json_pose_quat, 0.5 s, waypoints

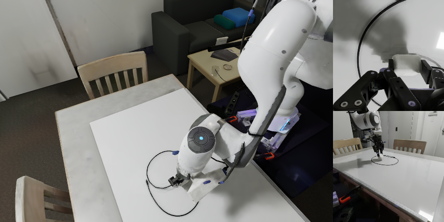R 559 57 55, 0 -13 -99, 99 11 -2, 46. Camera 759 296 788, -32 -60 -74, -88 47 0
{"arm": {"position": [0.559, 0.057, 0.055], "rotation": [0.044, 0.666, 0.743, -0.050], "gripper": 0.046}}

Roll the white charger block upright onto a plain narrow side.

{"arm": {"position": [0.562, 0.045, 0.054], "rotation": [-0.170, 0.647, 0.728, 0.150], "gripper": 0.006}}
